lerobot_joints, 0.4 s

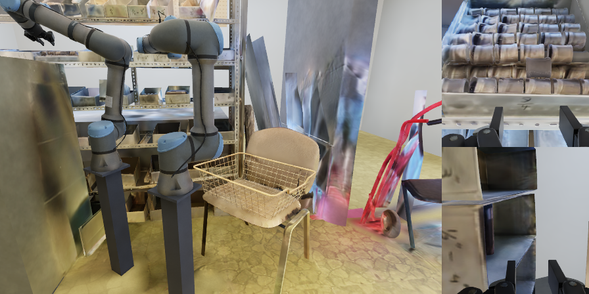R joints -33 -90 -89 -9 70 -88, 549 180 851, 80 58 -13, 11 7 99, 30. L joints 36 -78 -76 -110 28 82, 78 757 826, 69 55 -47, 63 -78 0, 50. Camera -669 -865 647, 82 49 -29, 52 -86 0
{"right_j1.pos": -33.5, "right_j2.pos": -89.7, "right_j3.pos": -89.1, "right_j4.pos": -9.3, "right_j5.pos": 69.7, "right_j6.pos": -87.8, "right_grip.pos": 34, "left_j1.pos": 35.6, "left_j2.pos": -78.3, "left_j3.pos": -75.9, "left_j4.pos": -109.7, "left_j5.pos": 27.9, "left_j6.pos": 82.4, "left_grip.pos": 57}

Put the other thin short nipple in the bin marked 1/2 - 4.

{"right_j1.pos": -33.0, "right_j2.pos": -88.6, "right_j3.pos": -90.4, "right_j4.pos": -9.5, "right_j5.pos": 69.3, "right_j6.pos": -87.6, "right_grip.pos": 34, "left_j1.pos": 35.6, "left_j2.pos": -78.3, "left_j3.pos": -75.9, "left_j4.pos": -109.7, "left_j5.pos": 27.9, "left_j6.pos": 82.4, "left_grip.pos": 57}
